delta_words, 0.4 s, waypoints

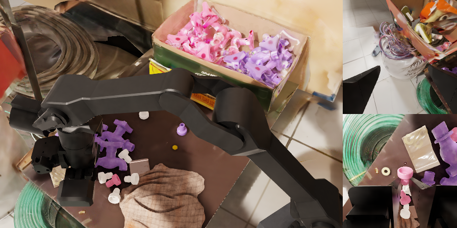R -175 616 329, -8 100 -2, -4 1 100, 10. L -433 358 209, -39 63 67, 86 -2 51, 86. Camera 655, 0 78 63, 100 0 0

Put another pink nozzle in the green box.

R up 4 tipaway 0 close 5 L right 0 tipaway 0
